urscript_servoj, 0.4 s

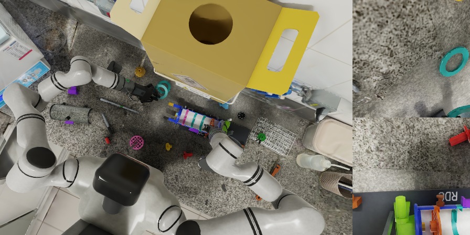R joints 57 55 -122 -119 -96 -85 69, 318 -202 123, 25 2 -97, -8 100 0, 14. L joints -32 -79 107 97 89 67 -279, 347 69 88, 16 -66 -73, 86 -27 43, 10. Camera 216 -84 933, 10 4 -99, 41 -91 0
servoj([1.0027, 0.9683, -2.1282, -2.0842, -1.6797, -1.4897, 1.2001]) # right
rq_move(198) # right
servoj([-0.5584, -1.3858, 1.8649, 1.6900, 1.5541, 1.1775, -4.8711]) # left
rq_move(212) # left

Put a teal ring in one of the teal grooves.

servoj([-0.5083, -1.3475, 1.8495, 1.9373, 1.6621, 1.1588, -4.7949]) # left
rq_move(255) # left
